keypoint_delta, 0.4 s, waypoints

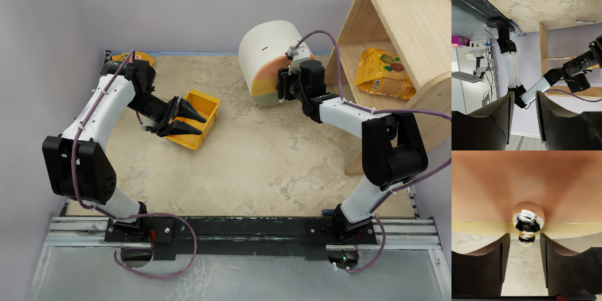R 193 741 631, -24 44 86, 96 1 26, 43. L -82 625 394, 76 63 -17, 25 -5 97, 34. Camera 879, -1 89 46, 100 1 0

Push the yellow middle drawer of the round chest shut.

R507501477494496500503497502 L500500499500499505499499496
